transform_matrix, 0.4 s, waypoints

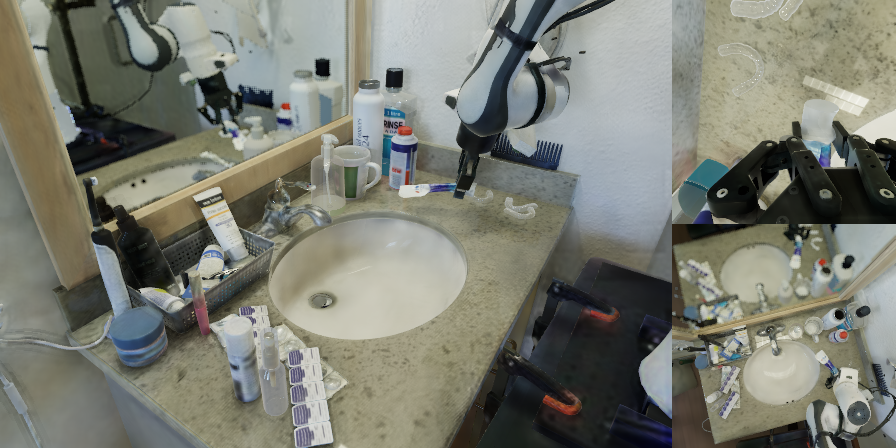R 470 -282 67, 20 -14 -97, -39 89 -21, 35. Camera 112 573 503, 55 -66 -51, -77 -64 -1
matrix: -0.897 -0.395 0.201 0.470 -0.425 0.894 -0.143 -0.282 -0.123 -0.214 -0.969 0.067; gripper: 0.035

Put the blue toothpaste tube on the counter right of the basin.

matrix: -0.888 -0.410 0.207 0.488 -0.441 0.888 -0.131 -0.303 -0.130 -0.208 -0.969 0.041; gripper: 0.000
